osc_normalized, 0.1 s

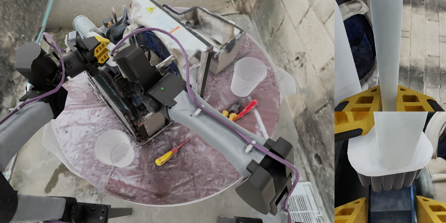R 402 153 243, 62 55 -56, 67 -74 2, 44. L 447 202 319, 67 -74 3, 8 12 99, 8. Camera 49 -21 736, 43 8 -90, 8 -100 -5

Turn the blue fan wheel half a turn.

[-0.001, 0.000, -0.010, 0.000, 0.000, 0.000, 0.11, 0.000, 0.000, 0.000, 0.000, 0.000, 0.000, 1.00]
